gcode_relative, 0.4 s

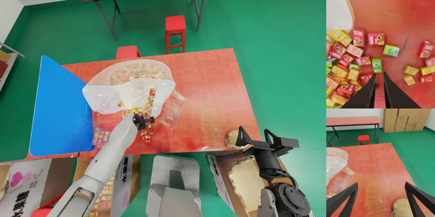R 436 -251 386, 92 -2 -40, -2 -100 0, 89. L 450 303 28, 0 -1 -100, -93 -36 0, 14. Base. Head 15 60. Camera 353 67 840, 29 11 -95, 13 -99 -8

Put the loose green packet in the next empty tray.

T2 G91 G1 X3.0 Y-6.4 Z14.1 A0.1 B0.5 C-1.7 S29.0
